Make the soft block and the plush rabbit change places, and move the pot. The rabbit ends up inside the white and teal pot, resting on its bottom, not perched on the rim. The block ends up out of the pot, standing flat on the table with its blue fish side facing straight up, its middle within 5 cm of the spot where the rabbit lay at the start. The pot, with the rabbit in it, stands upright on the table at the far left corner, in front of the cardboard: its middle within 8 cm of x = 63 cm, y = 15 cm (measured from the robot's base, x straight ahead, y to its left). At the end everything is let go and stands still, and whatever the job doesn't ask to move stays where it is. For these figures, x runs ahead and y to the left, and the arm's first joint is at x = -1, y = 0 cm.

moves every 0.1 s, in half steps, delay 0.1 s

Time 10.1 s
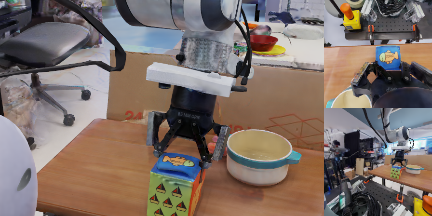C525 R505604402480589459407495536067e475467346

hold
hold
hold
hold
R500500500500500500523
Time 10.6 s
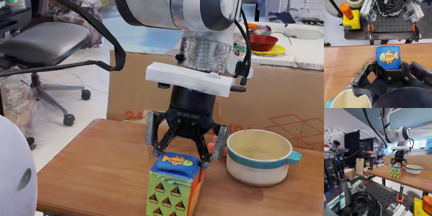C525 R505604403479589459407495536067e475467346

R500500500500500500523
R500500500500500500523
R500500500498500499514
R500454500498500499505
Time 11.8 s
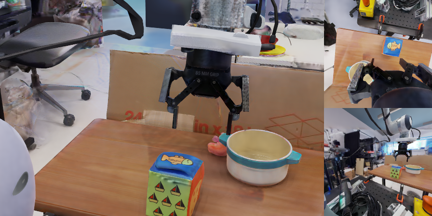C525 R516588413491596475401494514089e473461338

R537508531516484496500
R533510524511486497500
R532504532515482498500
R534506535516484496500
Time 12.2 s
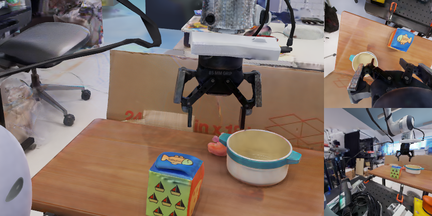C525 R523590420496599486400496500089e475462339

R520508516509492498500
R511512513507494498500
R509514511506492500500
R514518510508492500500
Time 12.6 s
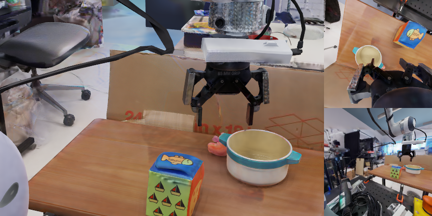C525 R528592424499600493400498493089e476463339

R510516507506494500500
R504510507506496500500
R504510507504496499500
R509510507504494499500
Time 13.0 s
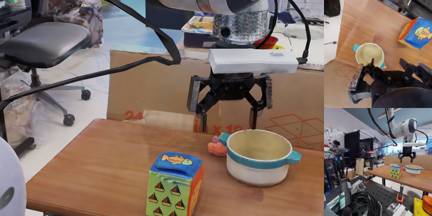C525 R530594426499600497401499488089e478464340

R509512507504494499500
R505508505
hold
hold
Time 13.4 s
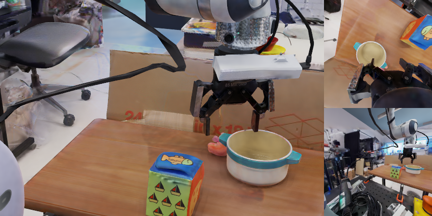C525 R531596427500600499401500485089e479465341

hold
hold
R498516501502500501460
R498530499502500501460
R500538500500500500460
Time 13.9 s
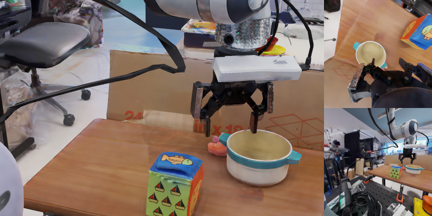C525 R531598427500600500401500485081e479465341

R502530501500500500460
R499518502500500500469
R499514502502500501479
R499516502502500501490
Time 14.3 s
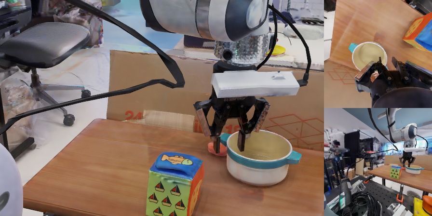C525 R531604427500600500401500486039e481467344

R500516500
R500516500
R498514499
R500508500
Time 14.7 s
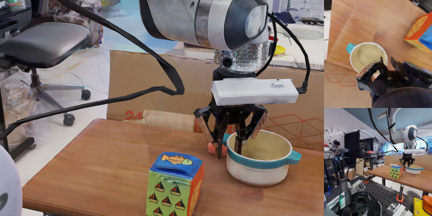C525 R531607427499600500401499485034e482469344

hold
hold
hold
hold
R500500500500500500467
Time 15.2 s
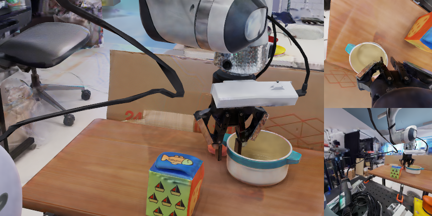C525 R531607427499600501401500486034e482469345

R500500500500500500467
R500500500500500500470
R500500500500500500481
R500500500500500500491
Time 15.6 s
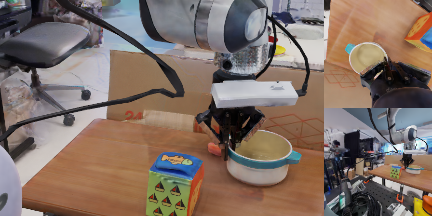C525 R531607427500600501401500485007e482469345

hold
R499458498
R499414498
R473396509
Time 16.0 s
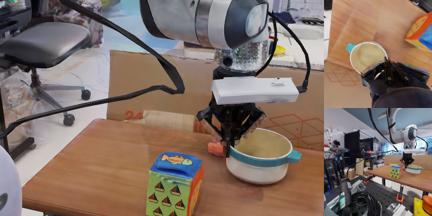C525 R531603427499600501401499485004e481468343

R449416519
R432474528
R438500528
R443508523
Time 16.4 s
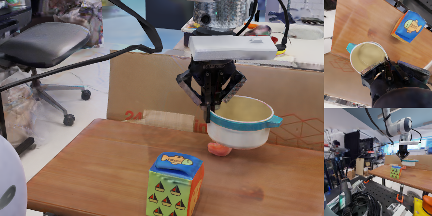C525 R519590431499600500401499485004e475461338

R442504527
R439504531
R440504529
R442504529
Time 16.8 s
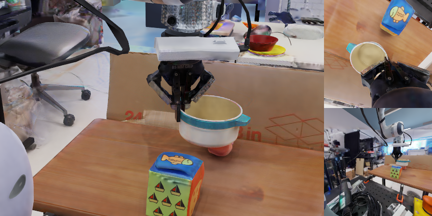C525 R506591436499600500401499485004e471462340

R442504529
R441504531
R441504531
R441504531
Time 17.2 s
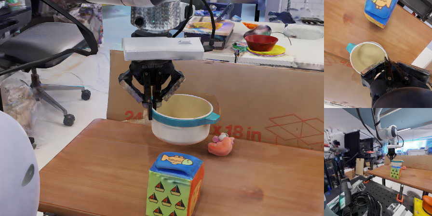C525 R492593442499600500401499485004e468462343

R439504531
R441504531
R441504531
R441504531
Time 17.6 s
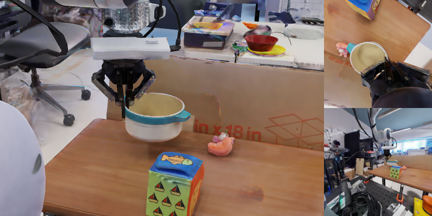C525 R479594448499600500401499485004e464464346

R439508531
R441510531
R448510529
R469506520
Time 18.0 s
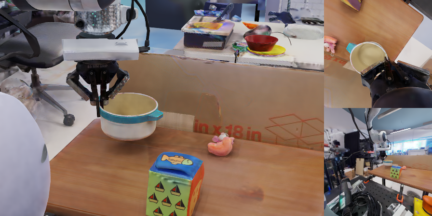C525 R465597453499600500401499485004e461467350

R488516511
R498526506
R495530509
R495522509
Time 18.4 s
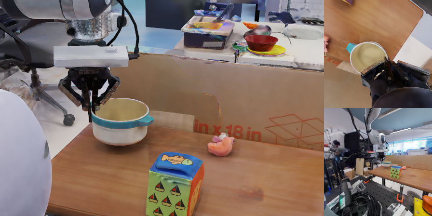C525 R462601455499600500401499485004e460469353

R496512507
R498510506
R498512508
R498510508
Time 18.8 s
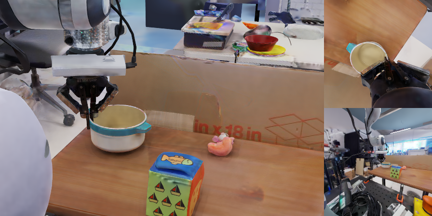C525 R460605455499600500401499485004e460471355

R500510508
R500510506
R501508504
R501508504
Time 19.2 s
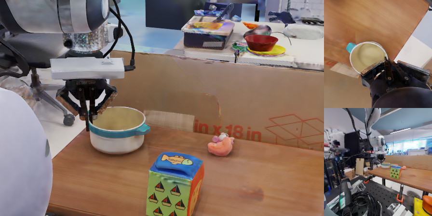C525 R460606456499600500401499486004e460472356

R501506502
R501506502
R501506502
R501506502
R501506502
R501506502
R501506502
R501506502
R501506502
R501506502
R501506502
R501506502501500498540
R501504502501500498540
R501504502501500498540
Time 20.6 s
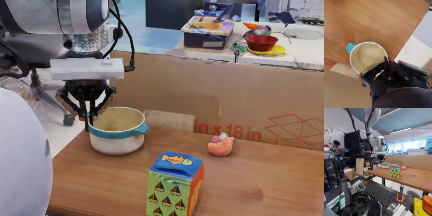C525 R460607456499600500401499485012e460472356

R503496505501500498540
R506454502501502498540
R509414498500506500540
R536424491498510499540
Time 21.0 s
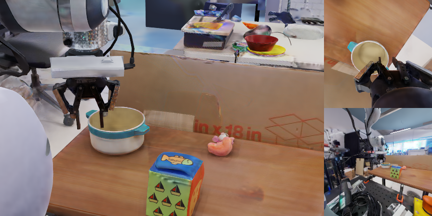C525 R461602457500600501401500487051e460471356

R558466487498514501533
R566504494500514500523
R561500497502512501514
R557492495500512500500
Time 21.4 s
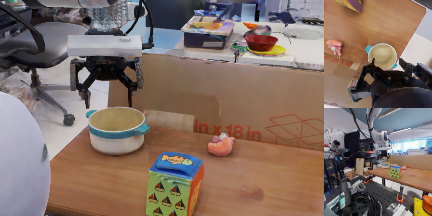C525 R473595455501600500400501497087e462467351

R564498493499514502500
R566500494499514502500
R564500495500512500500
R562498495500512500500
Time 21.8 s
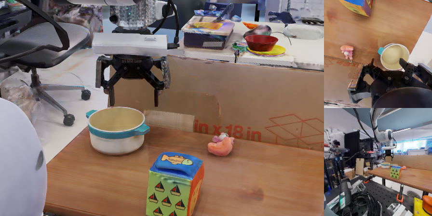C525 R487594454501600500400501507089e466468350

R563498497500514500500
R566500496499514502500
R563500497499512502500
R564500495501512502500
